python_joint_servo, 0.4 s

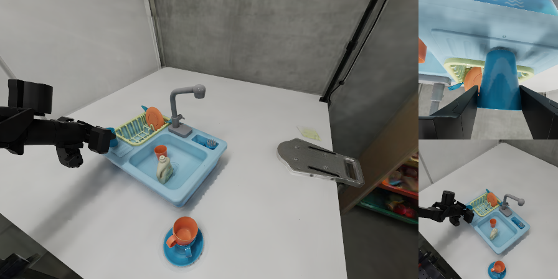R joints 18 123 64 18 18 -171, 510 110 149, 79 -6 -62, 2 100 -8, 36. Camera 268 -337 485, 69 31 -66, 41 -91 1
arm.servo_j([0.314, 2.138, 1.116, 0.320, 0.306, -2.987])
arm.gripper.move(0.036)

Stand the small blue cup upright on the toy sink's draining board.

arm.servo_j([0.314, 2.154, 1.114, 0.340, 0.311, -2.984])
arm.gripper.move(0.030)
